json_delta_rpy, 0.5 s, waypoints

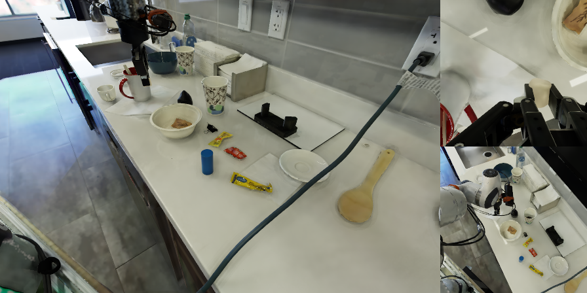R 510 124 130, 1 -2 -100, -73 -68 0, 18. Camera 80 -399 393, 66 40 -64, 51 -86 0

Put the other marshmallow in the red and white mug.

{"arm": {"position": {"x": 65.9, "y": 106.5, "z": 22.0}, "rotation": {"roll": 1.0, "pitch": 1.0, "yaw": 22.8}}}
